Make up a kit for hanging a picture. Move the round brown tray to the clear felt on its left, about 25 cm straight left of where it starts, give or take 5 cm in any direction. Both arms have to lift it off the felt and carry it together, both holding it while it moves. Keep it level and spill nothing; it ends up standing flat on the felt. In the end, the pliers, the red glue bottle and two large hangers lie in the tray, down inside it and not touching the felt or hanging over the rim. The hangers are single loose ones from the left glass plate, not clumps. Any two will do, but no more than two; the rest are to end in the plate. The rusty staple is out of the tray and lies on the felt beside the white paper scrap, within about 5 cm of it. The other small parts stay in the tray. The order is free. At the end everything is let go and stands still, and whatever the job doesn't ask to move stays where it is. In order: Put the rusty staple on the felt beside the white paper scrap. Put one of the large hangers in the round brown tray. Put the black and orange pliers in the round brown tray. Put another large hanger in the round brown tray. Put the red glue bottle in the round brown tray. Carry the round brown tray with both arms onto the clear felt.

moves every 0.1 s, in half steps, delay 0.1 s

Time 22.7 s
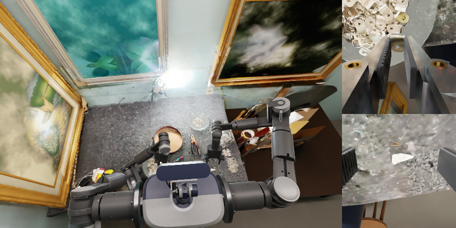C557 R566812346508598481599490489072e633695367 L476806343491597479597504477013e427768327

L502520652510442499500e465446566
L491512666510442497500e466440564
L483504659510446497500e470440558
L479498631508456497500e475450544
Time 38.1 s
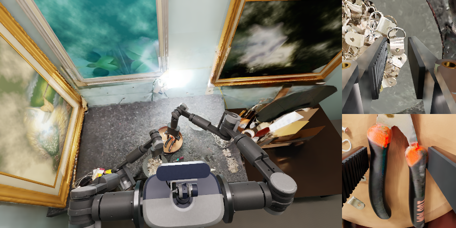C557 R494822397492600495588505453056e572726362 L472819356502599488577506564021e414773323

R500500500500500500512 L498500500500498500495
R500500500500500500509 L500500500500500500495
L500500500500500500495
L500500502500500500495
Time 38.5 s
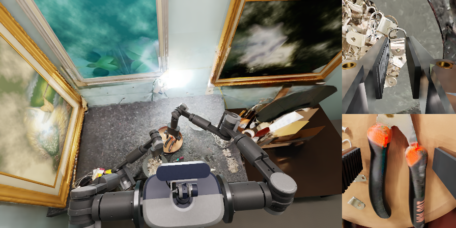C557 R494822397492600495588505453065e572726362 L472819356502599488576507564017e414773323

L500500500500500500495
L500498500500500500508
R500490500 L500490500
R500478500 L500480500
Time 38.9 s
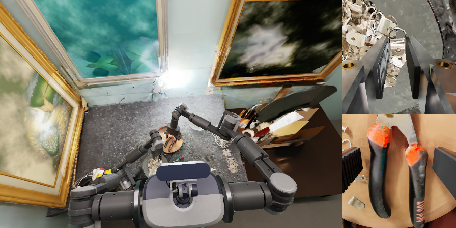C557 R494822396492600495588505453065e572725362 L471819356502599487576507564017e414773324

R500472502500504500500 L500476500
R500472502500508500500 L502474502
R500472502498516500500 L502474502
R500472502498522500500 L502476502
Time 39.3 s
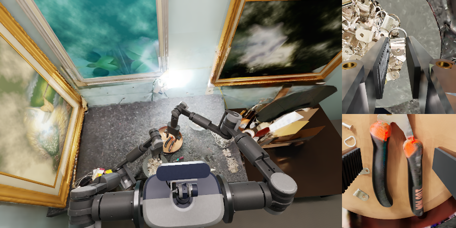C557 R495817396492600494584504446065e573723363 L471814356501599487576507564017e415772325

R500472502500524500500 L502476502
R500472502498524500500 L502474500
R500484502498512500500 L502484500
R500496502 L502496502e493494508
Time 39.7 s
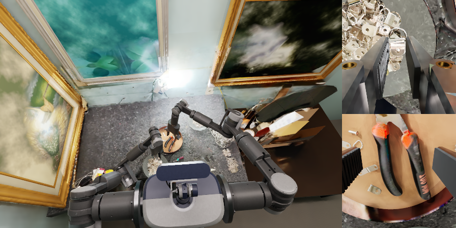C557 R494812396491599494575503434065e574722364 L471810356502599488576507564017e417770326

Le491496507
hold
hold
hold
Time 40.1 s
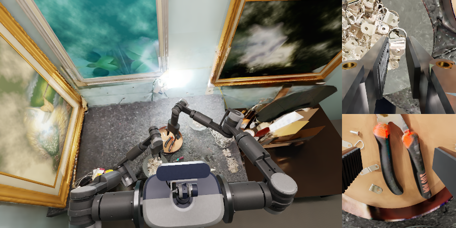C557 R494812396491599494575503434065e574721364 L471809356502599487576507565017e416770327

R498498500e500498500
R498494500504504500500e508494505
R498490496508508501500e520492507
R501490490508508503500e527488512
R503492482506510502500e533484514
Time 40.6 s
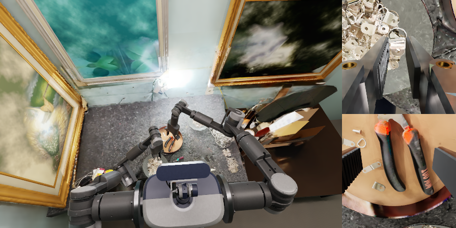C557 R493810395489599498571506430065e577720366 L471809356502599487576507565017e416770327

R514496471506514500500e539480515
R521500455504514502500e545478515
R532506444502512500500e549476515
R543514435498514498500e545476513
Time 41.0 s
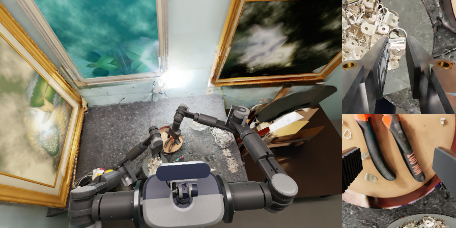C557 R497810385488599502562509422065e586716369 L471809356502599487576507565017e416770327

R551518425496514498500e545474511
R559520422494514496500e543476509
R561518426492512493500e538478507
R556516436492510493500e532480506
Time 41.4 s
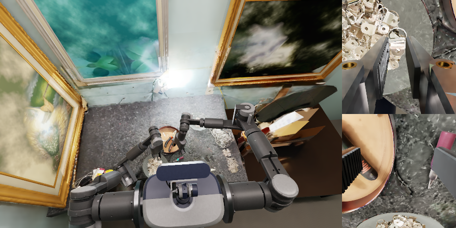C557 R507813368491600498553503415065e594711371 L471809356502599487576507565017e416770327

R545512451494508496500e526484504
R528508472496504498500e516490503
R513504491e506496500
hold
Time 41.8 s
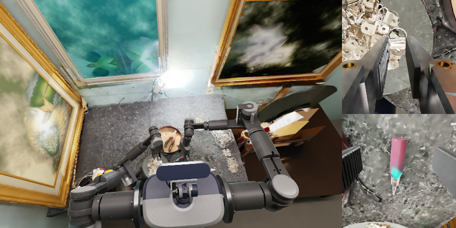C557 R513815361492600495549500413066e598709371 L471809356502599487576507565017e416770327

hold
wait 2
L501500510e502496506
L505502538e503484520
L509504573502502500500e504466536
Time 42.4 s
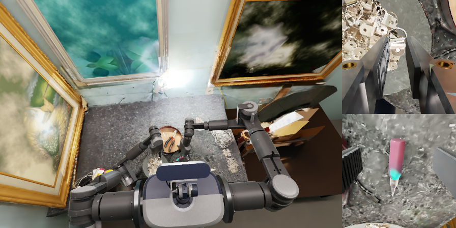C557 R514815361493600495549500413066e598709371 L472810359502599487576507564017e416767330

L509502603504502498500e505452548
L508498621e508440557
L501494626502500498500e510432559
L498488622504500496500e508434553
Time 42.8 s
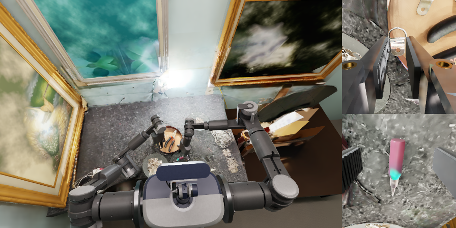C557 R514815361493600495549500413066e598709371 L474811383503599489578504563017e418757339

L495486608504500494500e507440543
L492488582e506452532
L495490548502498498500e503470520
L499494518e500490506
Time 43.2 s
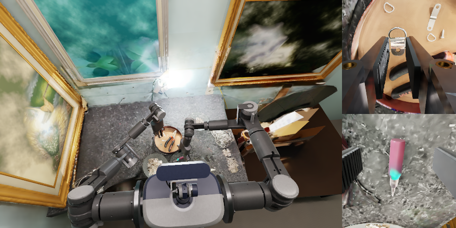C557 R514815361493600495549500413066e598709371 L472809401506599492578501563017e419747346

L498498504
hold
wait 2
R496504498500504500495 L502510502
R492508497500508500495 L504520502
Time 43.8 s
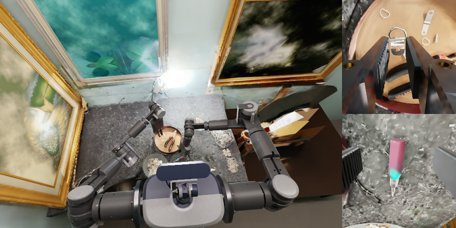C557 R514815361492600496548500412065e598709371 L473809401507599492578500563017e419746347

R494506498500504500495 L502514500
R494506498500502500495 L500512500e479488511
R494508498500504500495 L502516502e475486512
R494508496500504500495 L492514505
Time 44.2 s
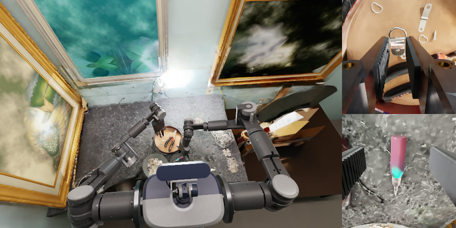C557 R512816360492600496545500411057e597709371 L474812401507599492578499562017e418746348

R496508498500502500495 L496512502
R498508498500502500495 L500514500
R498508498500502500495 L500514502e490492505
R498508500500500500495e500518496 L500510500e487490507
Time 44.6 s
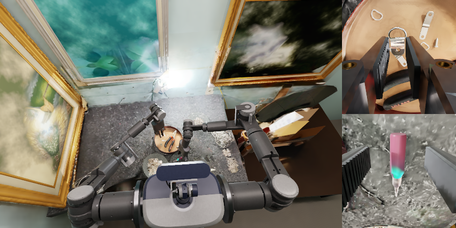C557 R511818360492600496543500410051e596711371 L475815401508599491578499562017e416745348

R498506500500500500495e500520496 L494508502
R496506496498500500495 L498510500
R498506498500500500495 L500510500
R498504500500500500495 L500508500
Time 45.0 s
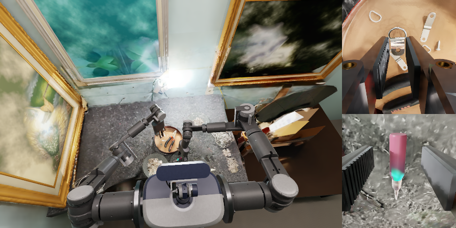C557 R511820360492600496543500410044e596713370 L474817402507599492578499563017e415744349

R500504500500500500495 L500506500
R498504498500500500495 L500506500
R498504498500500500495 L500506500
R500504500500500500495e504516496 L500504500
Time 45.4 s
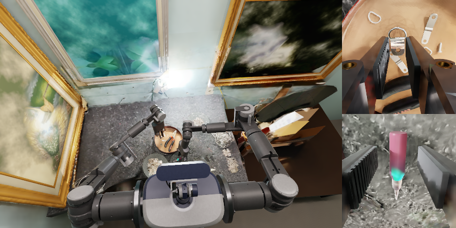C557 R511820360492600496543500410038e596714370 L474818402507599492578500563017e415745349

R500502500500500500495e504516496 L500504500
R498502498500500502495 L500506500
R500504500 L500506498
L500504498
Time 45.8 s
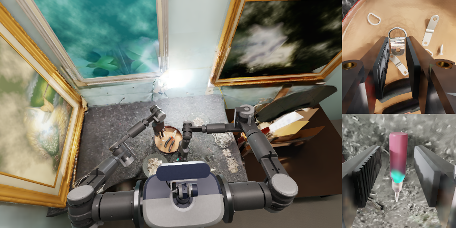C557 R511821360492600496543500410032e596716370 L474819402507599492578500563017e415745348

R500502500 L498504500
R500504500 L498506500
R500504500 L500506500
R500504500 L500506500
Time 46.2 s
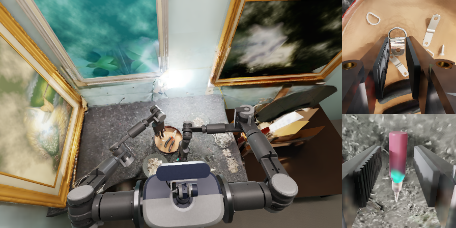C557 R511821360492600496543500410032e596717370 L474820402507599492578500563017e415745348

Re500518496 L500504500
Re500520496 L500504500
hold
hold
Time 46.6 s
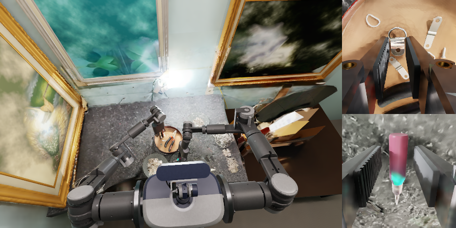C557 R511822360492600497543500410032e597719369 L474821402507599492578500563017e415745348

hold
hold
R498500500500500500495 L500500500500500500514
R498500500500500500495 L500500500500500500511
R500500500500500500495 L500500500500500500507
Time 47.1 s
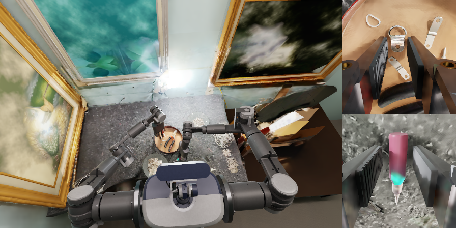C557 R511822360492600496543500410027e597719369 L474821402507599492578500563027e415746348

R500500500500500500495
R500500500500500500495
R500500500500500500495
R500500500500500500495
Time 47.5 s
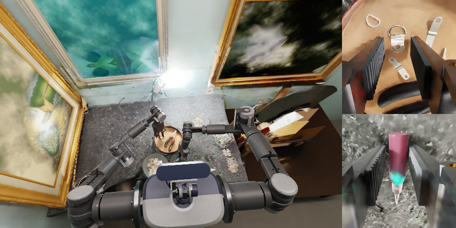C557 R511822360492600496543500410022e597719369 L474821402507599492578500563027e415746348

R500500500500500500495
R500500500500500500495
R500500500500500500495
R500500500500500498495
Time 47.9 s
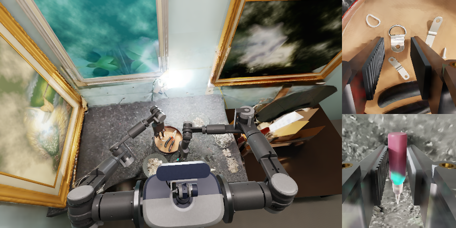C557 R511822360492600496543500410017e597719369 L474821402507599492578500563027e415746348

R500500500500500500495
R498488500500500500508 L500490500
R502478502 L500480498
R500474502500494500500 L500476500
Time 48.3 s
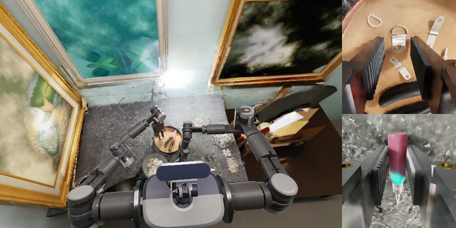C557 R511820360493600496543500410017e597718369 L474819402507599492578500563027e415745348

R500474500500488502500 L500476502
R498476500502478502500 L500476502
R500478502504468500500 L500476502
R500478502504466500500 L500476502
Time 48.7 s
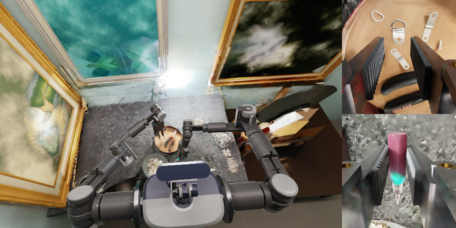C557 R511815360492600496558501418017e597715370 L474814401507599492578500562027e415744349

R498478500504466502500 L500476502
R500486500502482500500 L502486502
R500496502 Le494492506
Le492494503
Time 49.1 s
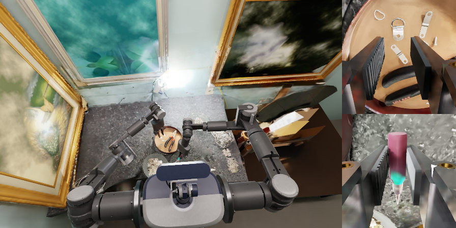C557 R511812359493600496570503428017e597712371 L474811401507599491578500563027e415742350

hold
hold
hold
L497500488498502498500e496510494
L489500459494506496500e489536479
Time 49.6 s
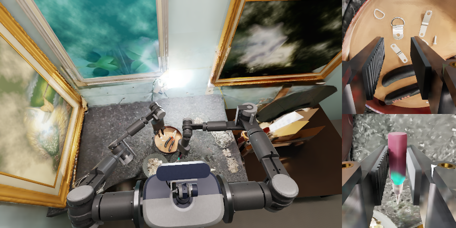C557 R511812359493600496570503428017e597712371 L474810401508599491578499562027e413744349

L477502430489510491500e482560463
L463504419487512489500e481572451
L459504429489508491500e483566451
L471504452492502495500e488542465
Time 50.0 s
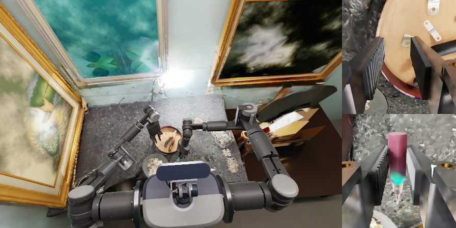C557 R511812359493600496570503428017e597712371 L466810386512598482583500556027e411754343

L489502481e495518486
L498502496
hold
hold
